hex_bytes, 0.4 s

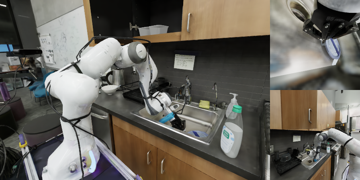R 325 584 771, 54 71 -45, 53 -70 -48, 0. Camera 597, -1 31 95, 100 4 0

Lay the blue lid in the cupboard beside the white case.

7F9839770785809803AA1
